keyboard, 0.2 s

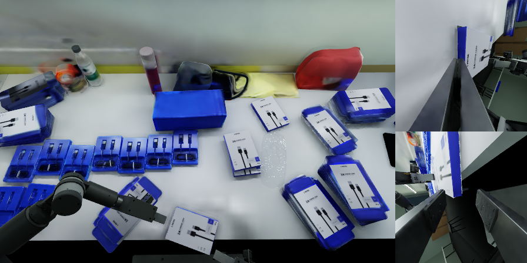R 76 772 -36, -76 53 38, 49 85 -21, 42. L -119 764 74, 70 68 -22, 65 -73 -21, 0. Camera 800, 0 89 47, 100 0 0

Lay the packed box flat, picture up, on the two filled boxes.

R> a6 f1 s9 i3 e4 j4 L> a4 r7 w2 e1 z40
